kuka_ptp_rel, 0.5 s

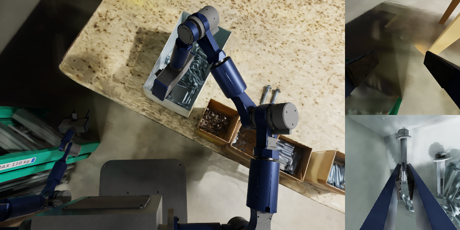R joints 3 80 31 -51 87 115 -10, 502 -161 29, -14 19 -97, 79 -56 -23, 9. L joints -88 -100 85 -56 35 5 -23, 575 393 -522, 75 2 -66, 1 -100 -2, 86. Torso joints 349. Base. Camera 258 -179 735, 22 0 -97, -2 -100 0

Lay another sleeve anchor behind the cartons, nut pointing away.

R: PTP_REL {A1 1.73, A2 0.03, A3 -0.13, A4 1.05, A5 0.17, A6 0.72, A7 0.41}
R: GRIP(0.0)
